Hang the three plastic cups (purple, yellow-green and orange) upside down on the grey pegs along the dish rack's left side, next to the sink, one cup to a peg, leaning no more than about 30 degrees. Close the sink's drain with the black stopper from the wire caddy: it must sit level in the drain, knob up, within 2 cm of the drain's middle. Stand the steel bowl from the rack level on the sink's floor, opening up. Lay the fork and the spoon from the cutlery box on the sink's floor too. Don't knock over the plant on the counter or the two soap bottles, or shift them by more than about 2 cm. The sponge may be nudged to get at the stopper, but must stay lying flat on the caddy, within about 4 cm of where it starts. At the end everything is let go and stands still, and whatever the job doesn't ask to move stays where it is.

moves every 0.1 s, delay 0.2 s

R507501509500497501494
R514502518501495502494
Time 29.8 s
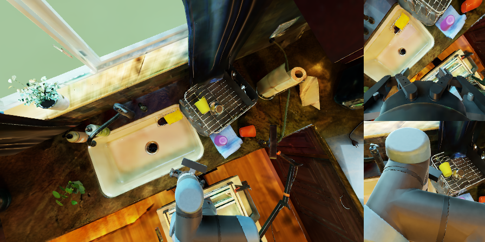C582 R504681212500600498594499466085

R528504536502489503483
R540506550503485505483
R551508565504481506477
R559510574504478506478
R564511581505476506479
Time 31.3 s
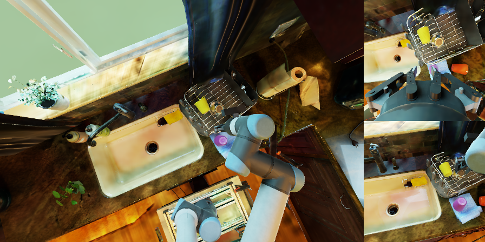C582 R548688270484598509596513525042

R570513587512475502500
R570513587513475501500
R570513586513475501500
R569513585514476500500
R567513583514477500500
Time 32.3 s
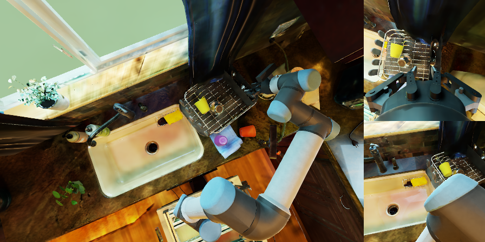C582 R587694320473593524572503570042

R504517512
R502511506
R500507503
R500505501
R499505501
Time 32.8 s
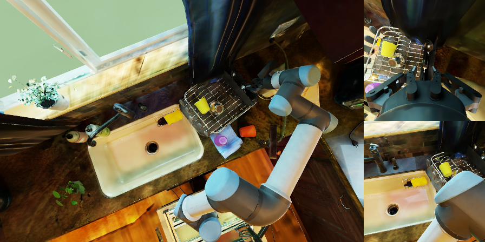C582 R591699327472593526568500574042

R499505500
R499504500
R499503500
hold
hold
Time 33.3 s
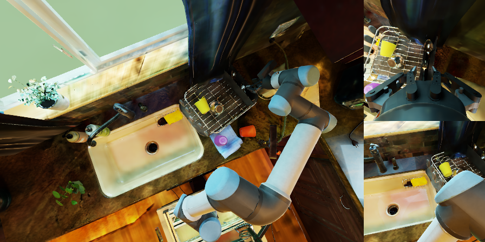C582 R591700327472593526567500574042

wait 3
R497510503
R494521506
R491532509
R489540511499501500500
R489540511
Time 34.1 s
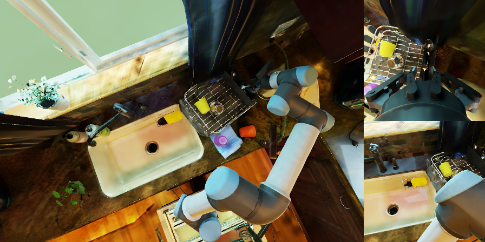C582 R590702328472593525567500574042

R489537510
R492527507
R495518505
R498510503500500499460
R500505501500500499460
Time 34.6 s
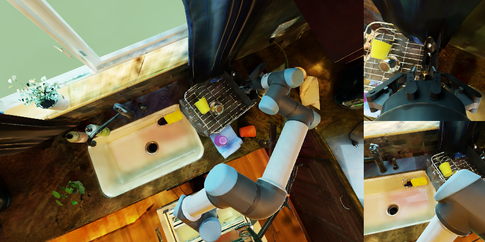C582 R587713331472593525568501574042

R500502500500500500460
hold
R500501500500500500471
R501500500500500500476
R501500500500500500476
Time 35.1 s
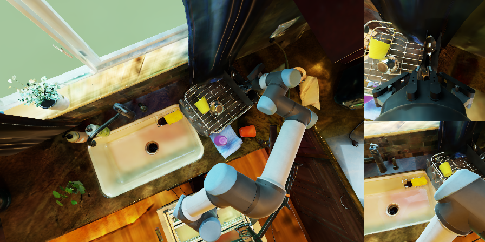C582 R586715331472593525568500574023

R501500500500500500476
R500487500
R500474500
R500449500
R501426500
R500406500
R500392500
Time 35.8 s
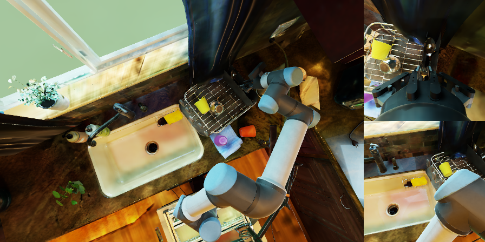C582 R587711331472593524568501574023

R494397496500499499490
R489406491499498498490
R474434479497496496490
R461458469495493495490
R443484455493490493490
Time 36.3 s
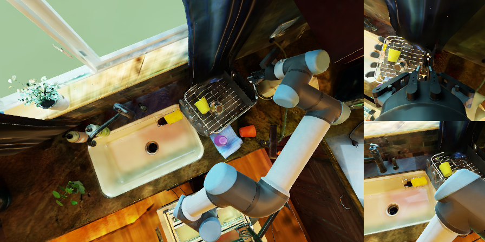C582 R586683331472593524567501574023

R430501444491488491490
R420513435490486490490
R414520430489485489490
R411523427490484488490
R409524425490484487490
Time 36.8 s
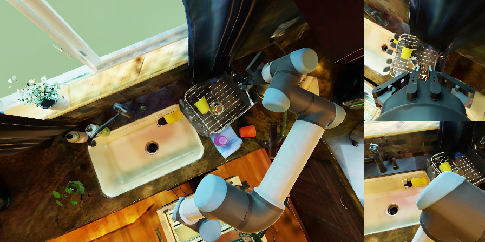C582 R569679318477596513560503580023

R409524425491483486490
R409524425492483486490
R409523425493483485490
R409523425494483485490
R409523425495483484490
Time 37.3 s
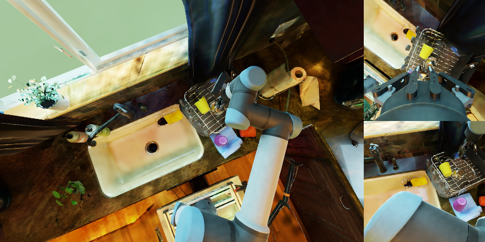C582 R542688296489599499546506589023

R410524426496483484490
R411527427496483484490
R412530427497483484490
R414535429498483484490
R415540430499483484490
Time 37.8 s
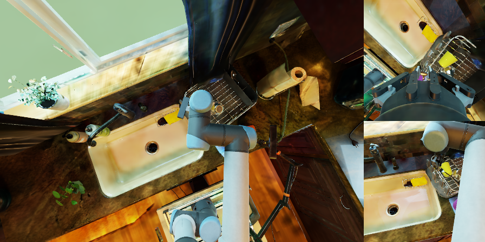C582 R514697274506600492530506595023

R417545432500483484490
R418550433501483485490
R421556435502483485490
R423561437503484486490
R430571442503485487490
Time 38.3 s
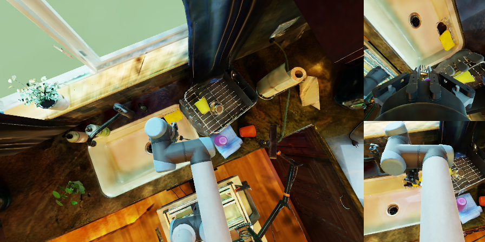C582 R489710254523597492514505599023

R436580447503486488490
R447591455502488490490
R457599463502489491490
R471607473502492493490
R483612481501494495490
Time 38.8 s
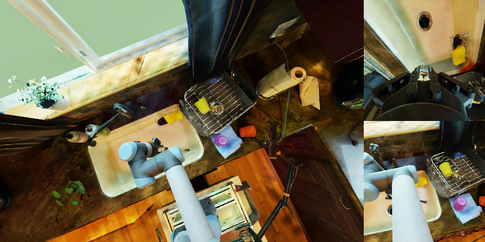C582 R468733237537593499499502600023

R494615489501497497490
R502617495
R506616499
R509615501
R509603502
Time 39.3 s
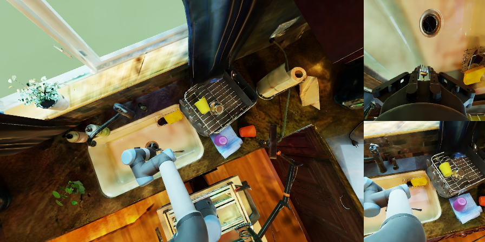C582 R463767232542591502493501600023

R508591502
R506573501
R504560501
R503548501
R502541501
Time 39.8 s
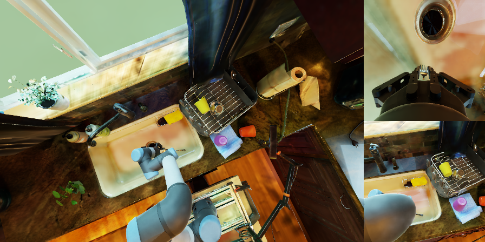C582 R465797232542591502493501600023

R501528502
R500518502
R499509503
R499504503
R499501503
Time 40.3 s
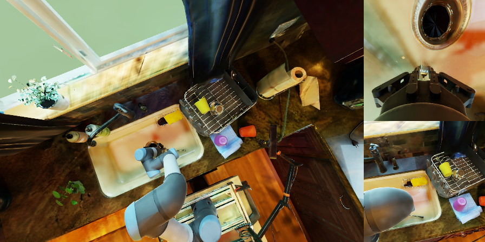C582 R465808232542591502493501600023

R499499503
R500498502
R500497501
R500497500
R500498500
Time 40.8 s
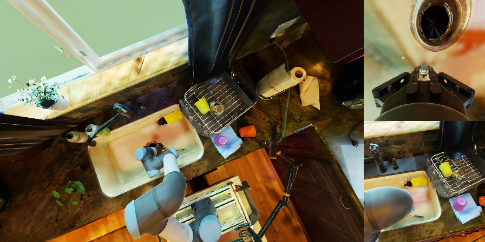C582 R465809233542591502493501600023

R500498500
hold
hold
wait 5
R500500499500500500520
R500500499500500500520
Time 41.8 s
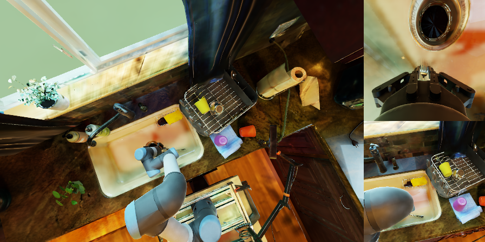C582 R465809233542591502493500600023

R500500500500500500520
R500500500500500500520
R497488500500499500515
R494477500
R495455503500500501500
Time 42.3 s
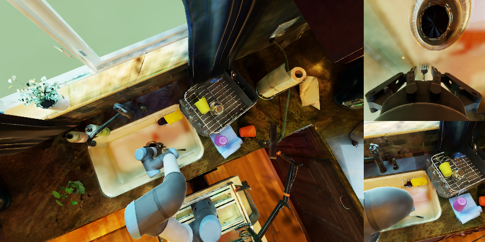C582 R465809233542591502493501600043

R496437506500501502500
R507422514499503504500
R518412521499504505500
R528406527498506507507
R535403531498507508507
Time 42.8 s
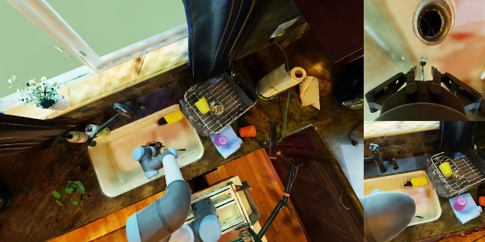C582 R465795234540591502494500600043

R539402533498507508510
R540401535498507508510
R541400536498507508507
R541400537498507509506
R541400537498508509507
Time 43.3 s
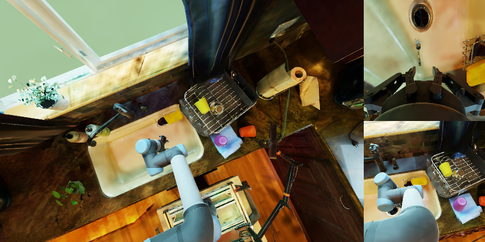C582 R475766244533594498500502600051

R542400538498508509506
R546404541498509510507
R550408545499509511506
R557417551500510512505
R562425556501510513500
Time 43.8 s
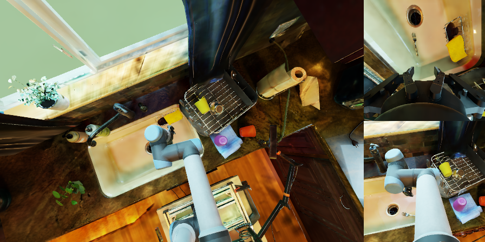C582 R487737255524597493508505600058

R569440562502511514500
R574452567502512515500
R578467571503513516500
R581480574504513517500
R583491576504513517500
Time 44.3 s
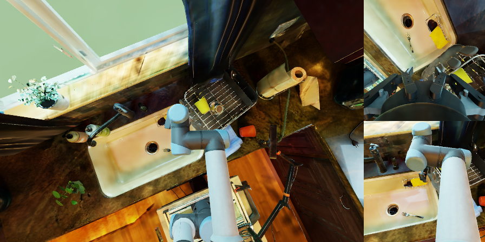C582 R506716272510599492518506598063

R584497577505513517500
R585499577506513517500
R585499577507513517500
R585496577508513516500
R585494577509513516500
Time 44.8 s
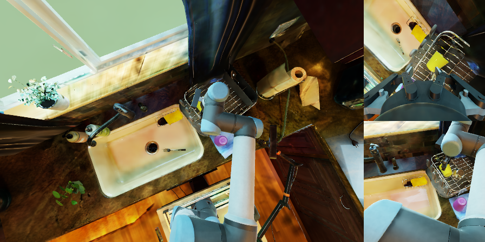C582 R530712295491600497531506595063

R585489577510512515500
R585486577510512514500
R584483576511512513500
R583482575512512513500
R573487572508511512500
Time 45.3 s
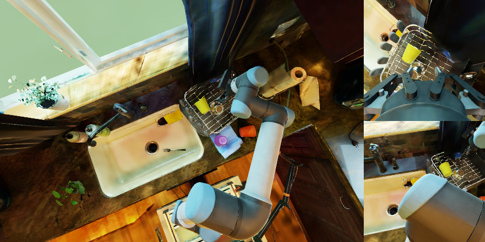C582 R555708318476597509542502591063

R564492568503509511500
R545501559497507508500
R530508550492505507500
R517510534492503505500
R508510521494502503500
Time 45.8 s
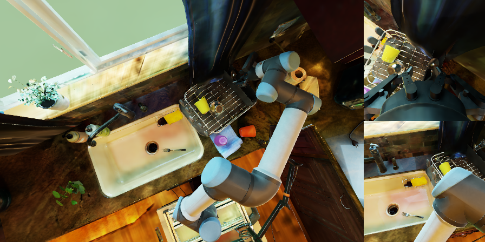C582 R576704339467592518551502586063

R503509511496501502500
R500507505
R499506503
R499505502
R499505501
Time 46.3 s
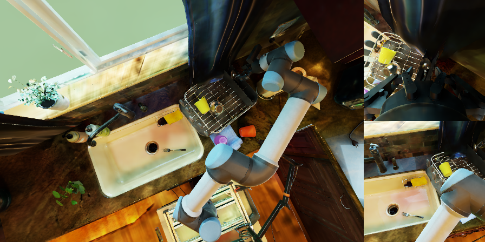C582 R579705346464592514553508584063

R499504501
R499502500
hold
hold
hold
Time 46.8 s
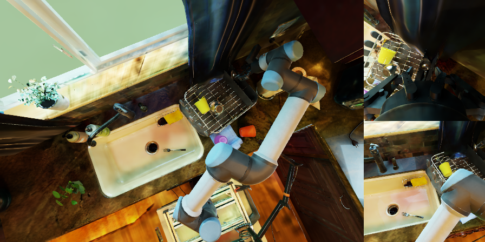C582 R579706346464592513553509584063

hold
hold
R500498500
R500497500
R500496500
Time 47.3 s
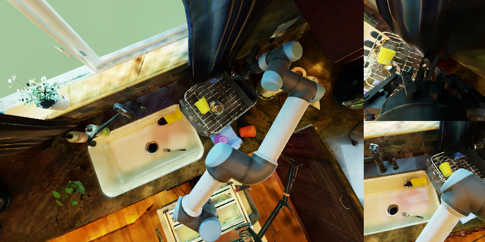C582 R579707346463592513553509584063

R500497500
R500497500
R500498500
hold
hold
hold
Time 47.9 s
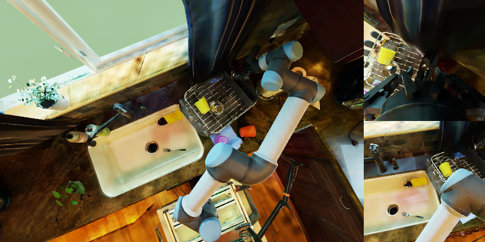C582 R579706346464592513553509584063

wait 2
R497509501
R494518502
R490527503
R488533504
R487533504
R488531504
R491523502
R494516501
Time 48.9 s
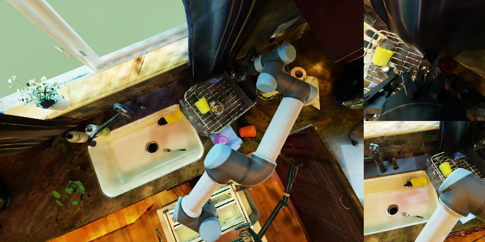C582 R576713347464592513553509584063

R496509500500500500460
R498505500500500500460
R498503500500500500460
R499502500
R499502500499500500460
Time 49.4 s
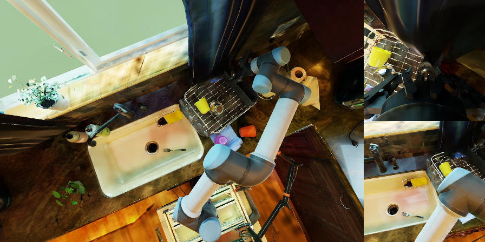C582 R574717348464592513553509584057

R500501500499500500460
R500501500499500500460
R500502500499500500460
R501503500
R501503500
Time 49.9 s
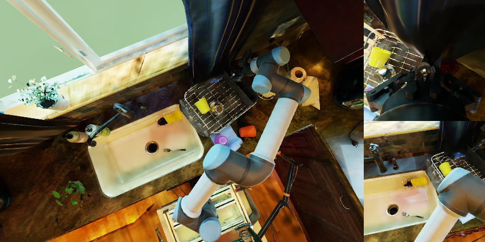C582 R574717348464592513553509584041

R501503500
R501502500
hold
R500489499501500500490
R500477498502500500490
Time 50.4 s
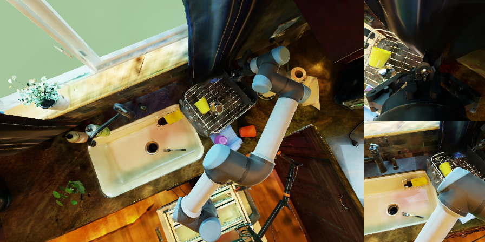C582 R574717348464592513553509584041

R499452495505500499490
R499429493508500499490
R499408490511500498490
R499395487514500497490
R496394484515499497490
R494398481514499496490
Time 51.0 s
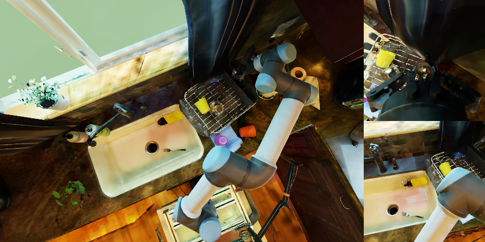C582 R574705347464592517553505585041

R483420474510497495490
R473441468506496494490
R456469457500493492490
R441492447496490490490
R428508439492488488490
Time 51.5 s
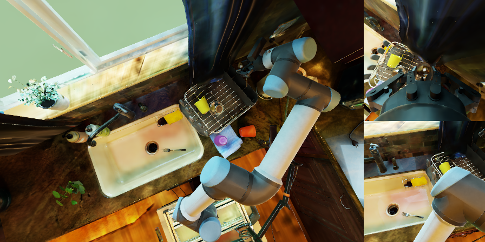C582 R570680341468591526551494586041

R420518433490487487490
R415523430490486485490
R413525428490486485490
R413525427491485483490
R412525426491485483490
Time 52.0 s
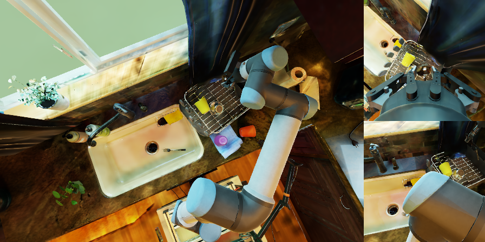C582 R549683323477596515540496592041

R412525426492485482490
R412524426493485482490
R413525426494484481490
R413525427495484481490
R415529427496484481490
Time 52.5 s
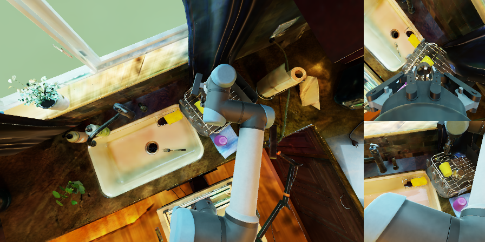C582 R523692302493600502525500597041

R415532428497484481490
R417538430498484481490
R419542431499484482490
R421548433501484482490
R423553435502485483490
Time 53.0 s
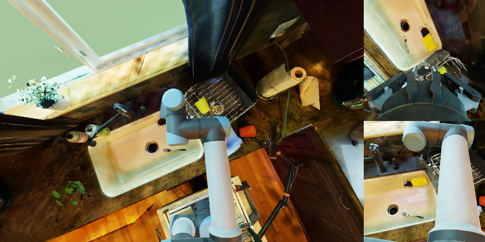C582 R497702281513599497508502600041

R426560438502485483490
R429565441503485484490
R437576446503486486490
R443584451503487487490
R455595459502490489490
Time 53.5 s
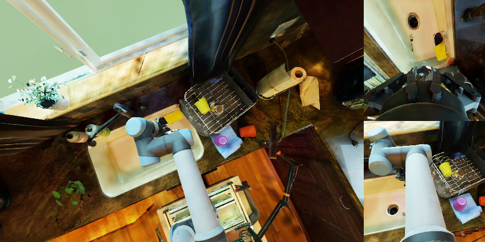C582 R474719263531595501492501600041

R465602467502492491490
R479608477501494493490
R490612485501496496490
R499614492501497497490
R505615496
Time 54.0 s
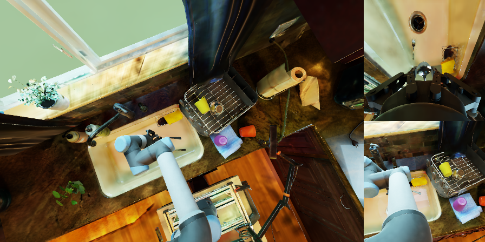C582 R460748252541591507482501598041

R508614499
R510612500
R509599500
R509587500
R507570499
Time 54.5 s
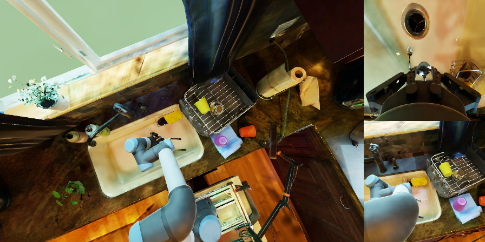C582 R461782251543590508480500598041

R505557499
R504546499
R502539500
R502527501
R501517501
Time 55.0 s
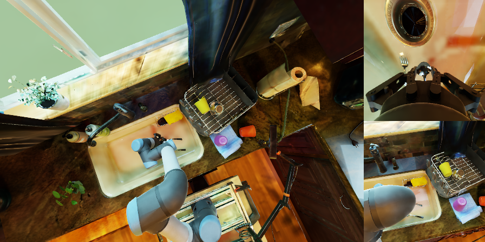C582 R463803251543590508480500598041

R501509501
R501503501
hold
hold
hold
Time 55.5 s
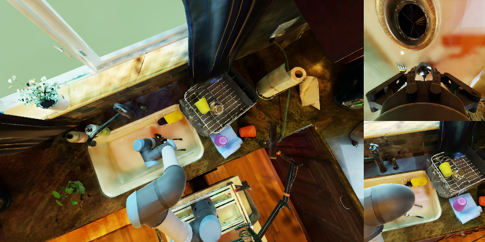C582 R463809251543590508480501598041

hold
hold
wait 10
R499501500500500500521
R499500500500500500521
R499501500500500500521
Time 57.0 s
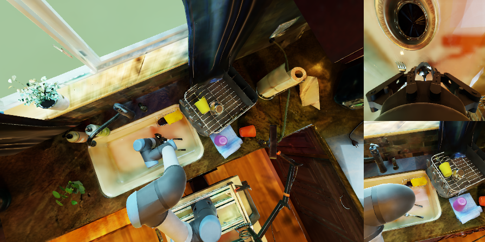C582 R463809251543590509480500598041

R499501500500500500521
R496488500500500500518
R494476499
R491453504496493502492
R489435509492486503492
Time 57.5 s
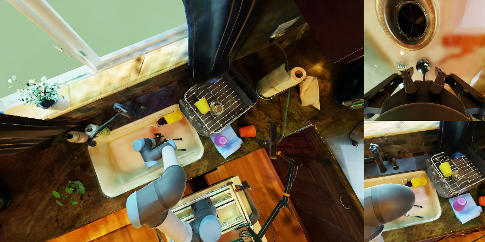C582 R463808251543590508480500598062

R492425519485473505478
R495421528480461507478
R499419535477452509477
R501418540476446510479
R503417542477442511489
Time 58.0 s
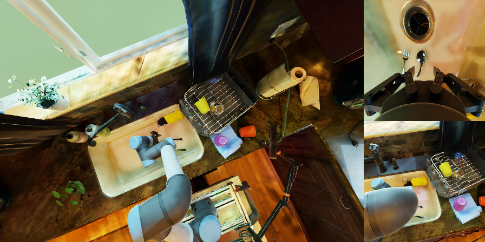C582 R460790254538592506461510592048

R503415543478440512492
R504420544480439513500
R504426544481438514500
R504444544484438514500
R504461544486437515500
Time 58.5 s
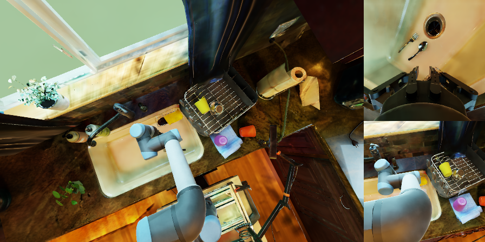C582 R460766267524597501416520550032

R502484545489441514500
R500501547491445514500
R497515543494459510500
R495525538496472507500
R496522527498484504500
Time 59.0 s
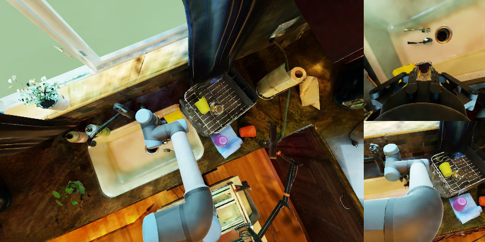C582 R460756280510600498401509488032

R497518517499491502500
R499512510499496501500
R500508505
R501505503
R501504502
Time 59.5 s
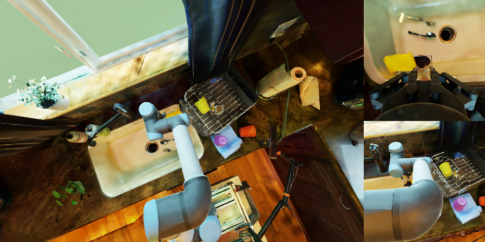C582 R459760287506600497405504469032

R502503501
R501502500
hold
hold
hold
